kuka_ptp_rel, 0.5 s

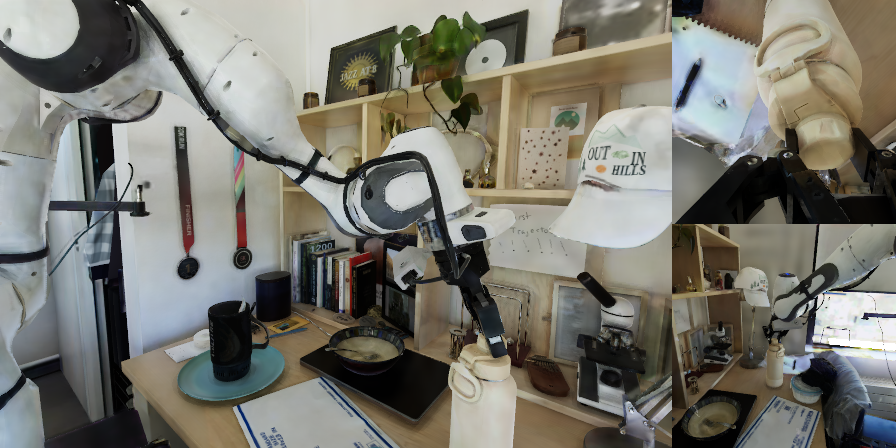R joints -17 13 -13 -114 -11 147 28, 588 -351 255, 24 -29 -93, 76 65 0, 42. Camera 88 -553 497, 65 75 -12, 76 -66 0

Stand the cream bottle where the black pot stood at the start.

PTP_REL {A1 0.03, A2 0.00, A3 -0.02, A4 -0.12, A5 -0.06, A6 0.18, A7 0.08}
GRIP(8.4)
